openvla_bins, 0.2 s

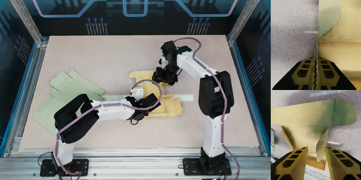R 121 -32 1034, -30 47 83, 95 14 27, 41. L 5 79 1020, -3 -9 100, 100 -3 3, 6. Camera 951, 0 -50 -86

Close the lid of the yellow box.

128 127 128 128 128 128 108 128 128 128 128 128 128 12
